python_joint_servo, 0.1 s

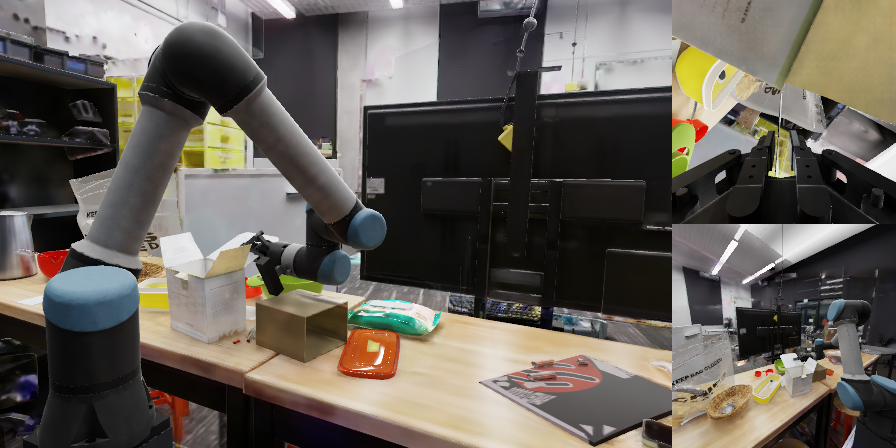R joints -214 -67 112 -45 -21 61, 498 108 187, 22 97 0, -47 11 88, 15. Camera -403 -569 396, 89 43 -12, 43 -90 2
arm.servo_j([-3.727, -1.165, 1.955, -0.778, -0.360, 1.065])
arm.gripper.move(0.015)

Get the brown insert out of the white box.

arm.servo_j([-3.729, -1.190, 1.952, -0.756, -0.363, 0.884])
